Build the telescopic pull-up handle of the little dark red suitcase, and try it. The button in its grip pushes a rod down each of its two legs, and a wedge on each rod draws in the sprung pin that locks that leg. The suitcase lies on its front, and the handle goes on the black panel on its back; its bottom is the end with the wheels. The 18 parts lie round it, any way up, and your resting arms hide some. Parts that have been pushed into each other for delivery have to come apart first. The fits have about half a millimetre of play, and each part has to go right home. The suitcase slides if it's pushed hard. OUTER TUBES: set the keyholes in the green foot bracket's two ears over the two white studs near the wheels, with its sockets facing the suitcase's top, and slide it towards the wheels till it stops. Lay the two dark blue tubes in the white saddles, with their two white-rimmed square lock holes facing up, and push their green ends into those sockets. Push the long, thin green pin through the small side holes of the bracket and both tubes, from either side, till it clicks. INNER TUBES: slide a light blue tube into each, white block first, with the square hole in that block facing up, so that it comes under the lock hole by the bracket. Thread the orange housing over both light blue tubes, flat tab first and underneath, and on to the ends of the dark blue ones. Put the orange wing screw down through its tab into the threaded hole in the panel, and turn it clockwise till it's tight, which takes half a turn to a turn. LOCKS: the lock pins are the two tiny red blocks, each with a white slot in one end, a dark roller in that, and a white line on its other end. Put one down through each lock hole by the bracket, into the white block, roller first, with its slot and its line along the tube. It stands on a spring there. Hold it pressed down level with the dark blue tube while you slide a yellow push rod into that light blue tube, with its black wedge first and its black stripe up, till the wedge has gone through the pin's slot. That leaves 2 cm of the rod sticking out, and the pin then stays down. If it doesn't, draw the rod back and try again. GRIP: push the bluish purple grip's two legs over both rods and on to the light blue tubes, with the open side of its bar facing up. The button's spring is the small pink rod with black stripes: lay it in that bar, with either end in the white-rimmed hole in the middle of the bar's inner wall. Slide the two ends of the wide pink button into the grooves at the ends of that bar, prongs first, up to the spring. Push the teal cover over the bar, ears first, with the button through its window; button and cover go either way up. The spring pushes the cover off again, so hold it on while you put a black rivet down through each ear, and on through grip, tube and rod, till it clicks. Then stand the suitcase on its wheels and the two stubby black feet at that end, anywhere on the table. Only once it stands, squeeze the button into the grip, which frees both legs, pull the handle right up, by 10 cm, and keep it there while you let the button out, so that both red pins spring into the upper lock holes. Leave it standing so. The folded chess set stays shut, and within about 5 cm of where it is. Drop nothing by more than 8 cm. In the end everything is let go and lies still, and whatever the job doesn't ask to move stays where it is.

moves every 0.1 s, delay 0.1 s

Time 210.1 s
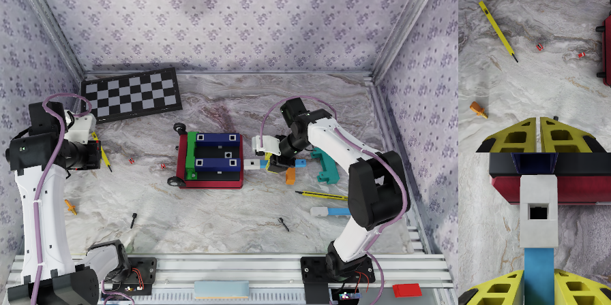C559 R528720368453588498499502600019 L414679352499588547600499504000

R497497501
R497496501
R498496500
R499497500
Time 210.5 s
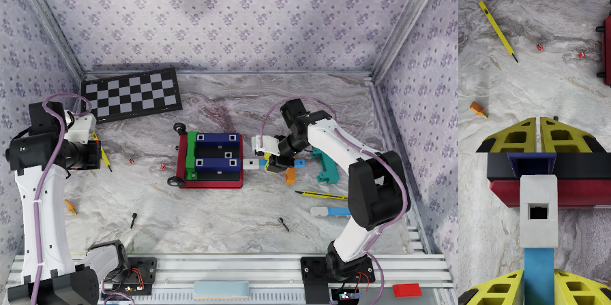C559 R527720368451587499499501600019 L414679352499588547600499504000

hold
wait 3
R498501498500501499490
R495502497
R495502497
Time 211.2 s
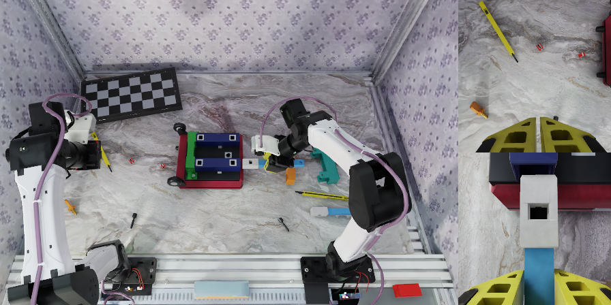C559 R526719368451587499499500600019 L414679352499588547600499504000

R498502499
R501502501
R502501501
R502501501
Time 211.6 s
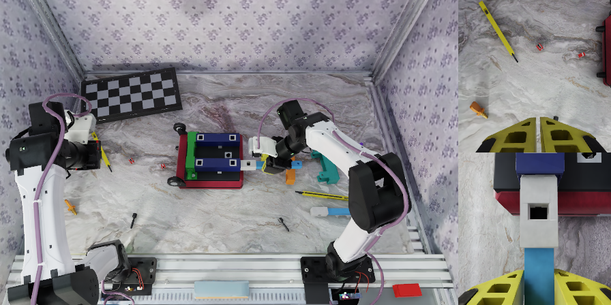C559 R525720367450587499499501600019 L414679352499588547600499504000

R502501501
R502501501
R502501501
R502501501
